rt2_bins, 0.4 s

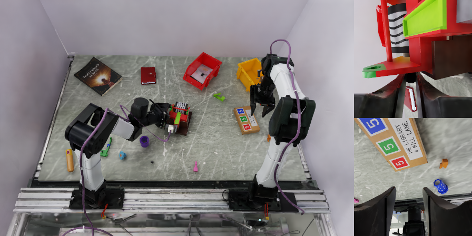R 343 -347 113, -4 -2 -100, -15 -99 2, 44. L 394 43 67, 52 -78 -34, -36 16 -92, 16. Camera -200 28 953, 52 -3 -85, 0 -100 3

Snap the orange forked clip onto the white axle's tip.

0 120 95 115 132 145 132 133 128 128 128 128 128 128 255
